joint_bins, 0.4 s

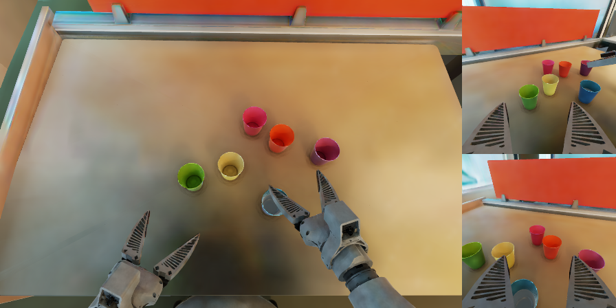R joints -48 -11 -2 -123 4 -64 16, 657 -163 183, 83 26 -50, 30 -95 0, 119. L joints 66 15 -1 -142 -6 63 -19, 547 136 183, 79 -35 -50, -40 -92 0, 119. Base. Camera 495 16 803, 36 -3 -93, 0 -100 3

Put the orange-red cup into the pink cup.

128 128 128 128 128 128 128 253 128 128 128 128 128 128 128 252 144 127 128
